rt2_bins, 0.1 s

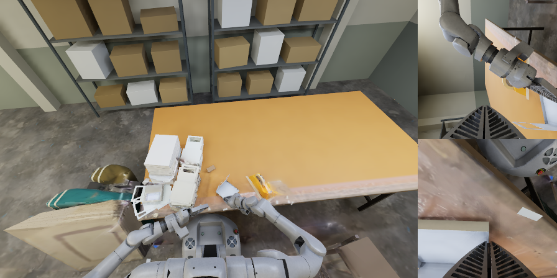R 471 -126 26, 44 44 -78, -72 69 -1, 1. L 334 6 278, 44 -89 -14, -3 14 -99, 0. Camera -42 -29 1333, 64 0 -77, -3 -100 -3

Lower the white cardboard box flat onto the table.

0 128 128 128 128 128 128 255 128 128 128 128 128 128 255
